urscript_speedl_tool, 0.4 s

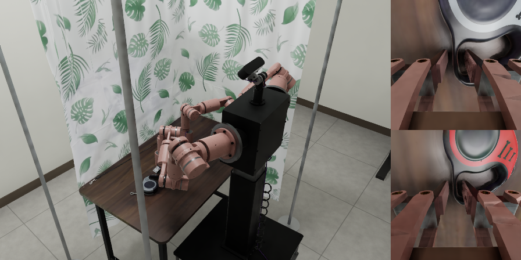R -55 1266 1571, -1 100 -2, -84 0 54, 21. L -175 1277 1363, -4 100 -5, -73 1 68, 27. Camera 1295, 0 56 83, 100 0 0

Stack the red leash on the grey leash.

speedl(in_tool([-0.002, 0.000, -0.038, 0.00, 0.00, 0.00]), a=5) # right
rq_move(184) # right
speedl(in_tool([0.001, 0.005, -0.043, 0.01, 0.00, 0.00]), a=5) # left
rq_move(168) # left
